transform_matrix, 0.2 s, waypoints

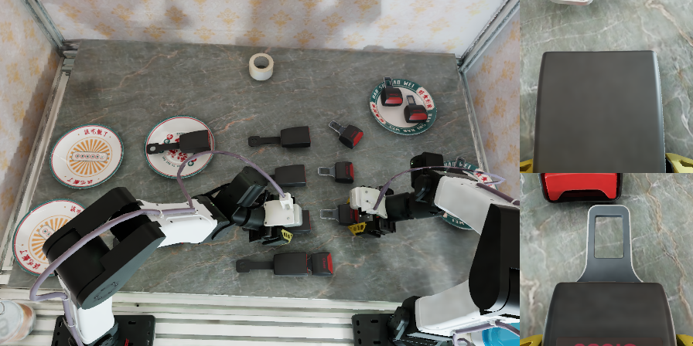R 246 -226 36, 7 71 -71, 100 -4 5, 53. L 233 -75 16, 3 -76 -65, -100 -3 -1, 49. Camera 3 8 839, 40 -2 -92, -1 -100 2
right matrix: -0.005 0.998 0.069 0.246 0.707 -0.045 0.705 -0.226 0.707 0.052 -0.705 0.036; gripper: 0.053
left matrix: 0.016 -0.999 0.031 0.233 -0.649 -0.034 -0.760 -0.075 0.761 -0.008 -0.649 0.016; gripper: 0.049

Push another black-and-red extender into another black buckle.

right matrix: -0.026 1.000 -0.012 0.238 0.713 0.027 0.700 -0.219 0.700 0.010 -0.714 0.024; gripper: 0.012
left matrix: 0.021 -0.999 0.032 0.233 -0.652 -0.038 -0.757 -0.075 0.758 -0.005 -0.652 0.016; gripper: 0.005
